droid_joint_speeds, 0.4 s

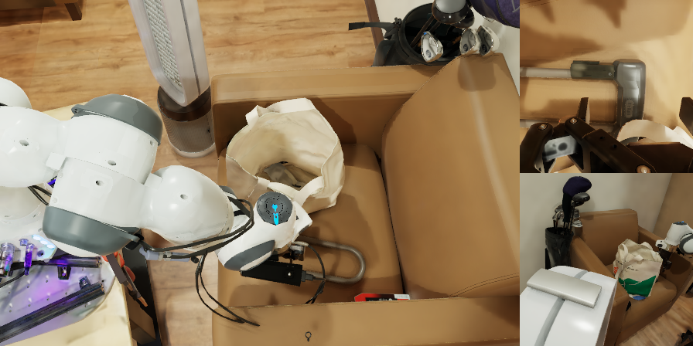R joints -43 56 15 -117 -51 167 -49, 487 -170 -94, 1 3 -100, -90 44 0, 84. Camera 360 -536 1112, 12 45 -89, 96 -28 -1

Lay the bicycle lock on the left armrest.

[-0.14, 0.37, 0.11, 0.17, 0.02, 0.20, -0.14, 0.03]
